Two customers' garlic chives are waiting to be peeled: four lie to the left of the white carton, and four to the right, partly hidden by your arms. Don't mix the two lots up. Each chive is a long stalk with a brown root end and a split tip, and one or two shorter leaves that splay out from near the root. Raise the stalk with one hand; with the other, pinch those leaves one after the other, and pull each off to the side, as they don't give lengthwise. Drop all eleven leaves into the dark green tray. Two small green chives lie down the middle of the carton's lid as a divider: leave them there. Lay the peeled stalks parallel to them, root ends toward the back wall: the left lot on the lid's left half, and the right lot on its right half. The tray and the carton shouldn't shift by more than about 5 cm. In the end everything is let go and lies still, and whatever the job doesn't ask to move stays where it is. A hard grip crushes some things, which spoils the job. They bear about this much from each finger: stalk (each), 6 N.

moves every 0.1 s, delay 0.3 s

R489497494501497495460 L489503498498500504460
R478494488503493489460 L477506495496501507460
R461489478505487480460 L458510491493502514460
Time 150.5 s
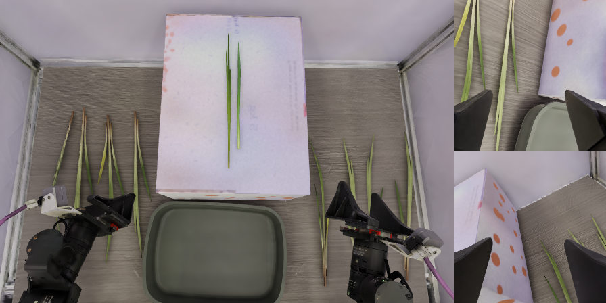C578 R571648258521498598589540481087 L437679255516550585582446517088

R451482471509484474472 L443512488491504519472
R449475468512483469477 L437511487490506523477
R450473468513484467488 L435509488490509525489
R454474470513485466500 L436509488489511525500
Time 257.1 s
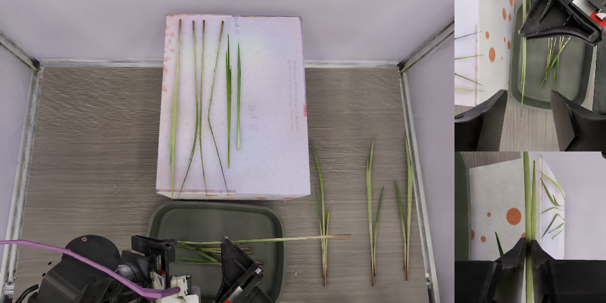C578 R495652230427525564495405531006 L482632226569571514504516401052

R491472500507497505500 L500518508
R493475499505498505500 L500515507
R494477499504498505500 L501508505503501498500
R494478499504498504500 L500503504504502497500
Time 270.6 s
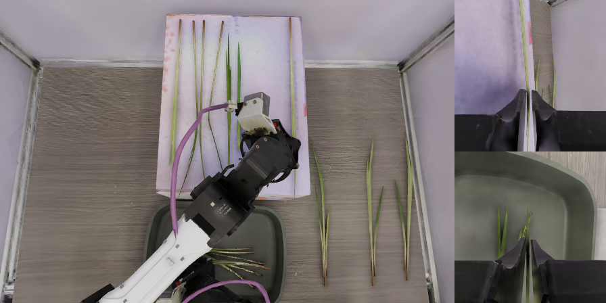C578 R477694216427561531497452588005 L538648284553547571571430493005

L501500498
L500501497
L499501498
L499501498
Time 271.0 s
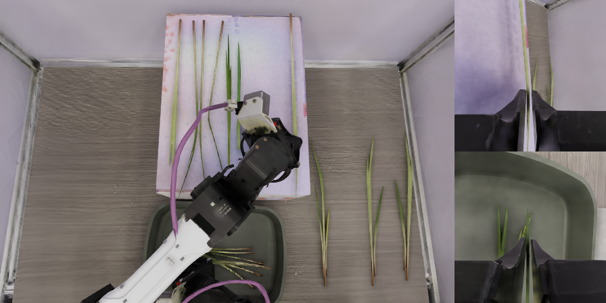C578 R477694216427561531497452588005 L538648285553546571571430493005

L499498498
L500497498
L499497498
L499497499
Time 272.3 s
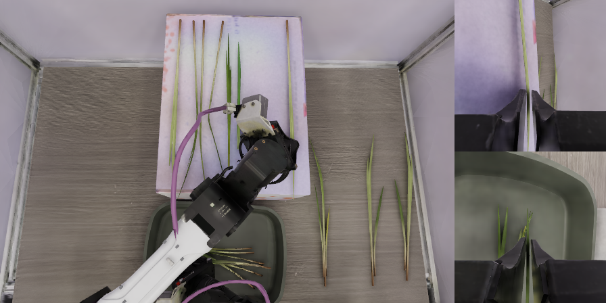C578 R477694216427561531497452588005 L537651283552548570572431494005

L501497501
L501497501
L501498501
hold
hold
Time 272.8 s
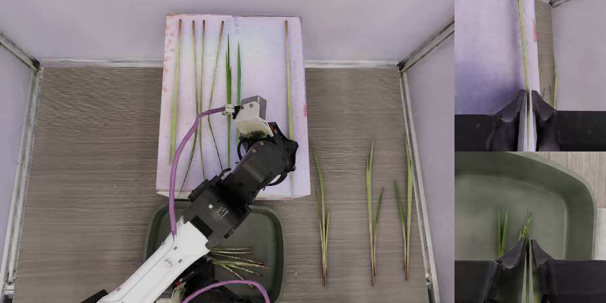C578 R477694216427561531497452588005 L537650283553547571571430493005

hold
hold
R500498500500500500517 L499497500501501501514
R500496500500500500517 L498495500501500500512
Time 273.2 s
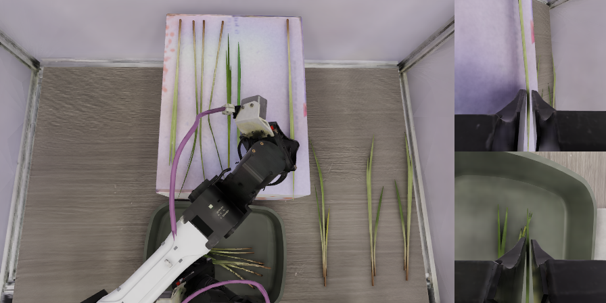C578 R476694216427561531497452588005 L537650283553547571571430493005

R500482500500500500514 L493483499505500500509
R500468500 L488471498508500500500
R521468504498507502500 L484460493512500499500
R544476507496514503500 L482452491514500499500
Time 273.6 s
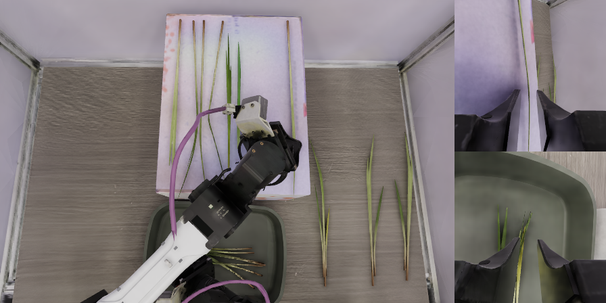C578 R476692216427561531497452588021 L537649283554546571571431491017

R572491511492523503500 L475465482512507503500
R591507512489529502500 L471479476510515507500
R598515513487532502500 L464494467508525512500
R599516512486534503500 L461501461508533516500
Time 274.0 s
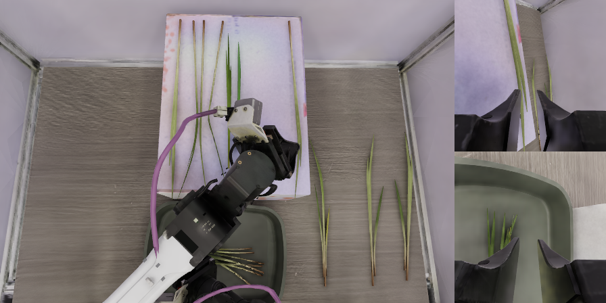C578 R482681219424554537508452587021 L532637279556537574570431482017

R597514512486534504500 L461503456508538518500
R596516510485534504500 L463505449507542519500
R596520508484533503500 L464510445506544521500
R595524505482531503500 L463516442504544522500
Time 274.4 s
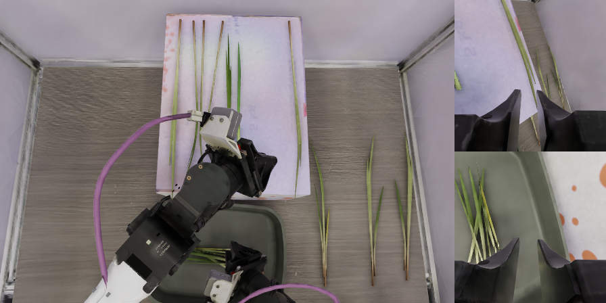C578 R510679226435552556540461583021 L518632270568537564570441460017

R591527504481529504500 L461521440502545523500
R587530503480527505500 L460518439502545523500
R581533504479526507500 L458510438503545522500
R576534506479524508500 L456508436502545521500
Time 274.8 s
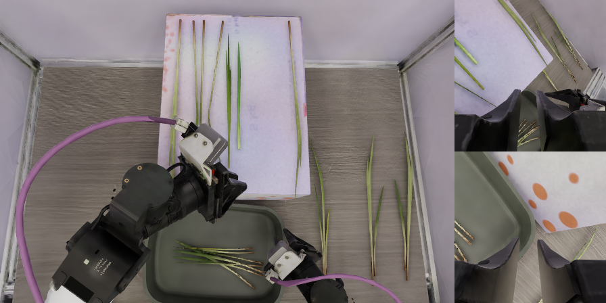C578 R544676236459551576575472559021 L504631255580547537556461427017

R571532511481523510500 L457512438500541520500
R567526518484522511500 L459519442496538520500
R565516526488522511500 L467525451496531517500
R565510533492523510500 L473524459498525512500
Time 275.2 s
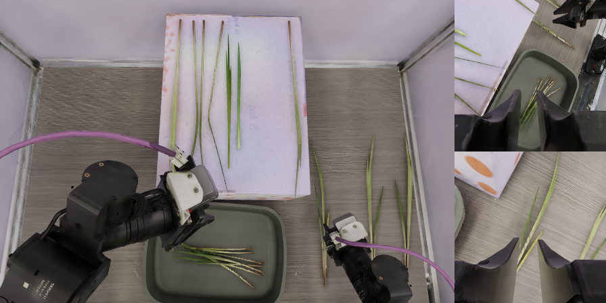C578 R573684242483562576594486532021 L492626241580558515531481407017

R559507534495522509500 L483520470496517508500
R554506531496521509500 L489513478495510504500
R539505524497517507500 L495507485494506502500
R530504518498514506500 L498507488492504501500
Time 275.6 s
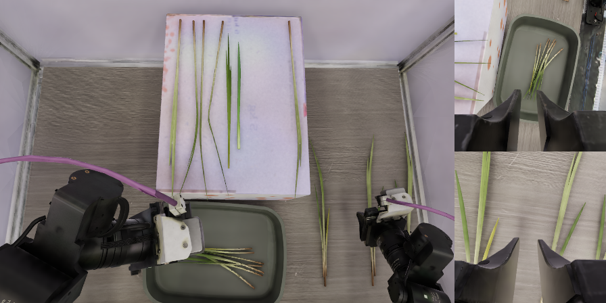C578 R595689251497570572600496507021 L484630233574567501512489401017

R516503510498509504500 L499508489491502501500
R507503504499505503500 L499508489490502501500
R502502501499503502500 L500508491491501501500
R501503499499502502500 L500508493492501501500
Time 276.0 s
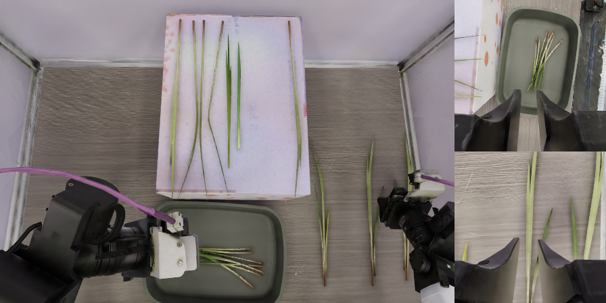C578 R605689257503570571600501495021 L483630231574568500508490401017

R500503499498502502500 L501507497494500501500
R500503499498502502500 L501506500496500501500
R500503499 L501505502
R500503498 L500502502
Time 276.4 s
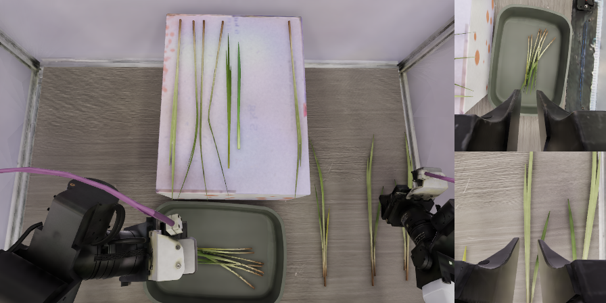C578 R605689257503570571600501494021 L483630229574567495507485401017

R499503498
R499502498
R499502498
R499502498
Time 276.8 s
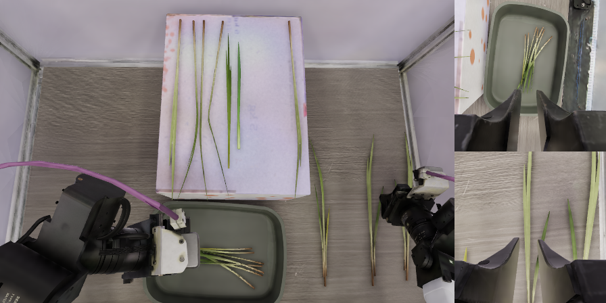C578 R605689258504571571600502492021 L483632229573568494508483402017

R499502498
R499501498
hold
hold
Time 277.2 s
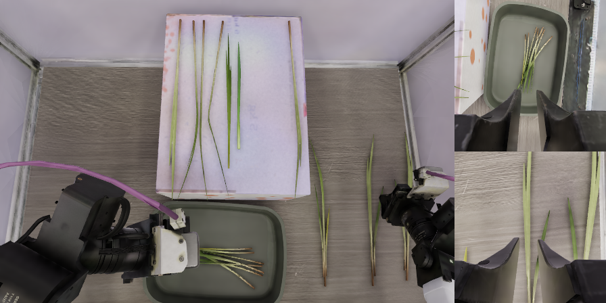C578 R605690257504571570600503492021 L483632229573568494508483402017

hold
hold
R499513502
R499527503
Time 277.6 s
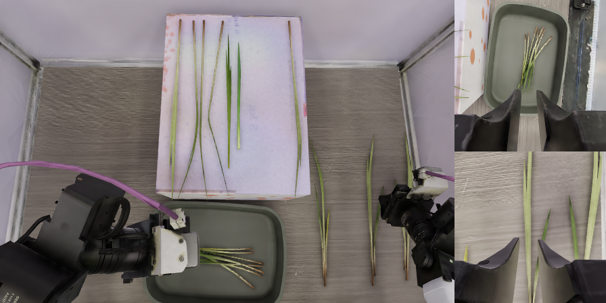C578 R605690257504572570600503492021 L483632229573568494508483402017

R499527503
R498534501
R498530502
R498528505503499499500
R497522503
R497519503
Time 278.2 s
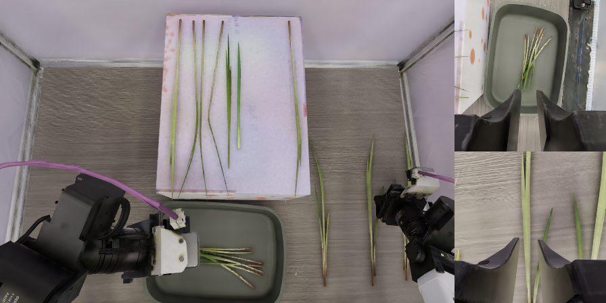C578 R606699257503573568600503492021 L483632229573568494508483402017

R497515502503499499500
R496516501
R495518499
R495516499
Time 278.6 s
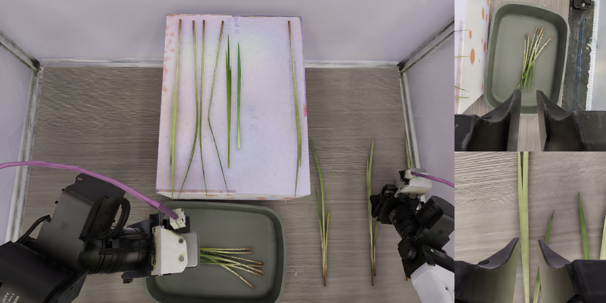C578 R606703258504572569600503492021 L483632229573568494508483402017

R495515499
R495515499
R494515498
R494512497
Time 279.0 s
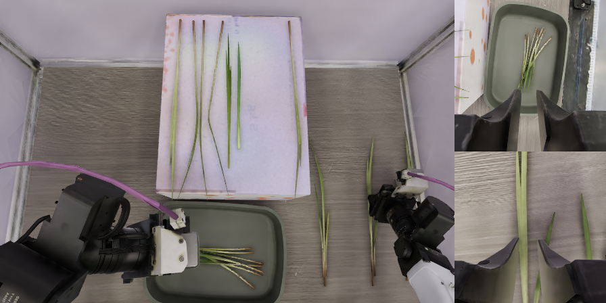C578 R606707259504572570600503492021 L483632229573568494508483402017

R494509497
R494506498
R494506497
R494507497
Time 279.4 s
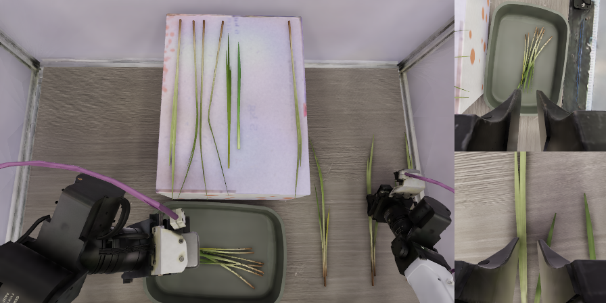C578 R606709259504572570600503492021 L483632229573568494508483402017

R494507496
R494506497
R495506496
R496506495
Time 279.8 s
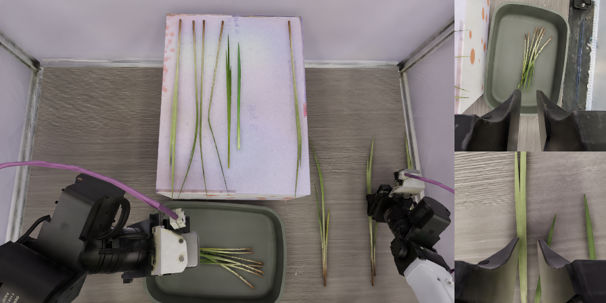C578 R606709259504571571600502492021 L483632229573568494508483402017

R496506494497500501500
R497506494497500501500
R497506494497500501500
R497506494497500501500
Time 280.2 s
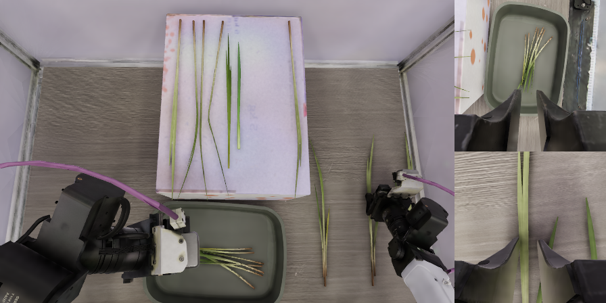C578 R606709260504569572600501492021 L483632229573568494508483402017

R497506494497500501500
R497504495497500501485
R497502496497500501485
R498502496497500501489
R498502495497500502500
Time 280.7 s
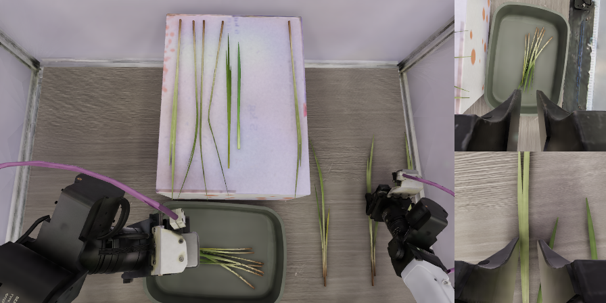C578 R606709260504569572600501492018 L483631229573568494508483402017

R498502495497500502500
R498502495497500502500
R498503495497500502507
R498502495497500502500
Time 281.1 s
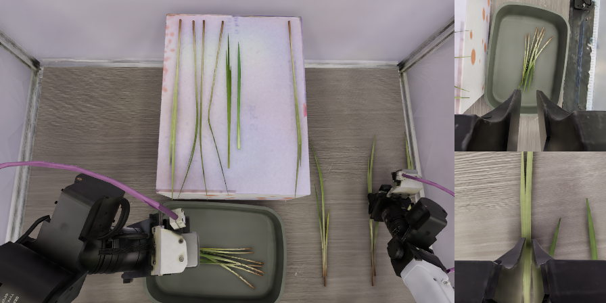C578 R606709260505569572600501493006 L483631229573568494508483402017

R498502495497500502500
R498502496497500502500
R498501497
R498501497
R498502497
R499501498
R499501498
R499501498
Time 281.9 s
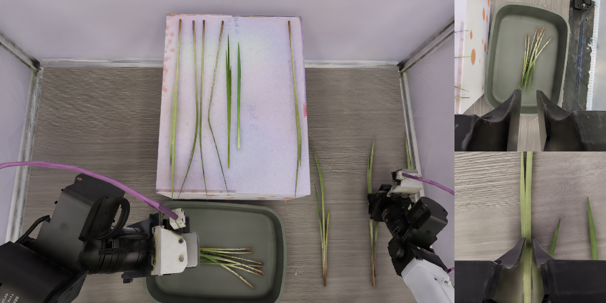C578 R605709260504570571600502493006 L483631229573568494508483402017

R499501498
R499501498
R499501499
hold
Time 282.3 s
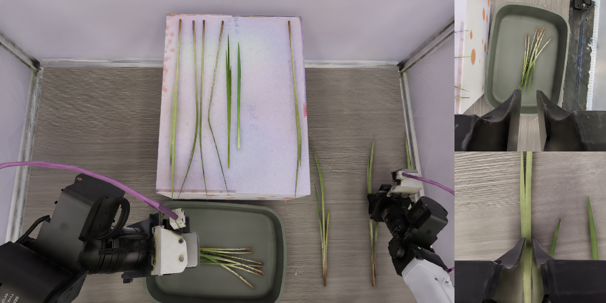C578 R605709259504570571600502493006 L483631229573568494508483402017

hold
R500500499 L500500500500500500535
R500499499 L500500500500500500535
R500496499 L500500500500500500525
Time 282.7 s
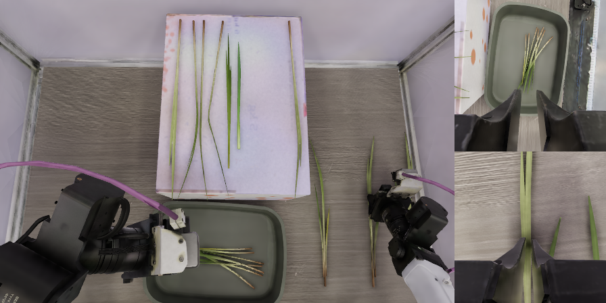C578 R605709259504571571600502493006 L483631229573568494508483402017

R499493500
R500484501
R502474504
R501449504503500496500
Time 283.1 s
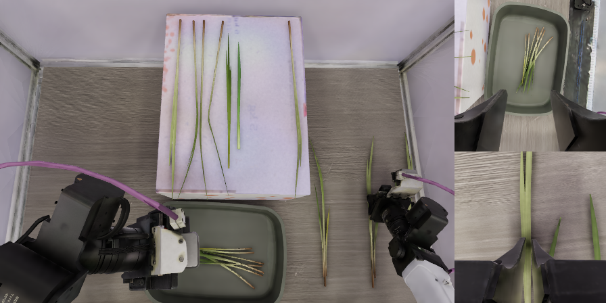C578 R604709258503572570600503493006 L483631229573568494508483402052

R500424506507498494500
R494403505512496489500
R488393505516493485500
R480399496515491483500
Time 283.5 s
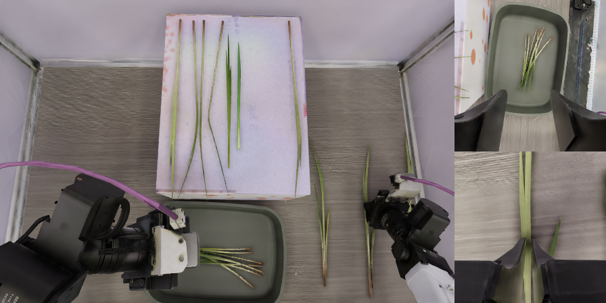C578 R601702251499579562599508492006 L483631229573568494508483402052

R477407489512490482500
R477411486511490481500
R477411485512490480500
R471414486515487477500
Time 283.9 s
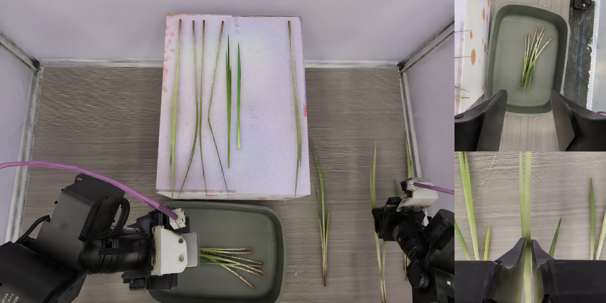C578 R592679246499574567600501501006 L483631229573568494508483402052

R465417485518484475500
R459430490521481471500
R458439494525480469500
R460452503528480469500
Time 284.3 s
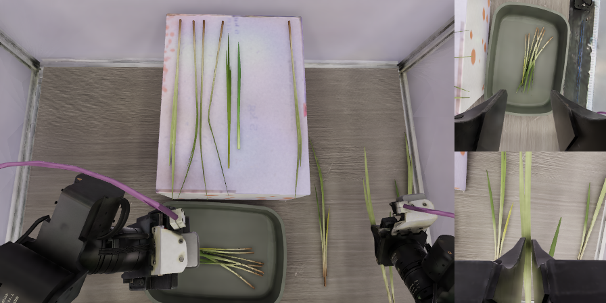C578 R578660236496573569598488518006 L483631229573568494508483402052

R463458509531481470500
R464464514533483472500
R461467517534483474500
R454463519537482479500
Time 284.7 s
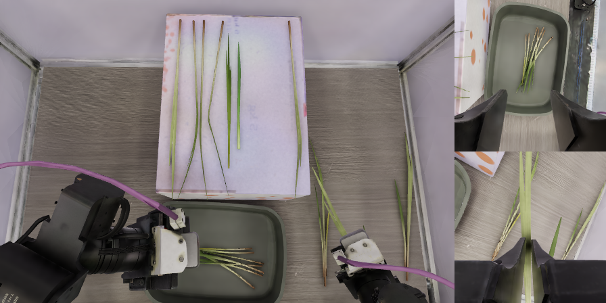C578 R561653228490567574579460547006 L483631229573568494508483402052

R448459519538481483500
R442458518540480487500
R437456516540480490500
R434456514541479494500
